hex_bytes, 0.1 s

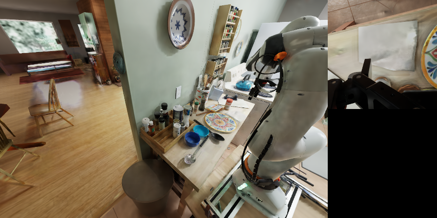R 725 429 786, -1 100 -2, -85 -2 -53, 88. Camera 645, 0 56 83, 100 -1 0

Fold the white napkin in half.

8057E380E8118077E8002
